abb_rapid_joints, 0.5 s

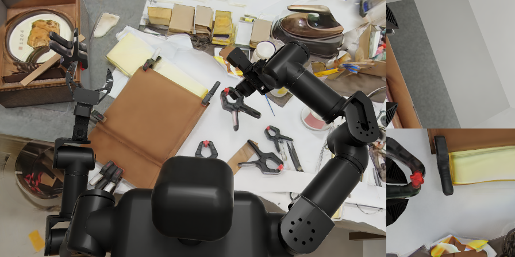R joints -91 -42 84 -91 -82 73 9, 520 -150 109, 18 29 -94, 77 -64 -5, 22. L joints 10 25 12 -115 9 -10 -5, 524 335 286, 92 -15 36, -2 -94 -34, 94. Camera -37 5 1167, 36 0 -93, 4 -100 1
T_ROB_R: MoveAbsJ [-90.5,-42.4,84.3,-91.1,-82.4,73.1,8.9], vmax, fine, tool0;
T_ROB_R: g_MoveTo 21.9;
T_ROB_L: MoveAbsJ [9.6,25.3,11.6,-114.8,8.9,-9.9,-4.6], vmax, fine, tool0;
T_ROB_L: g_MoveTo 94.0;

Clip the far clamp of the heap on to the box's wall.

T_ROB_R: MoveAbsJ [-88.8,-42.6,77.0,-86.0,-98.2,71.6,8.9], vmax, fine, tool0;
T_ROB_R: g_MoveTo 0.0;
T_ROB_L: MoveAbsJ [7.4,28.2,7.2,-105.0,-1.1,-32.7,-7.8], vmax, fine, tool0;
T_ROB_L: g_MoveTo 94.4;
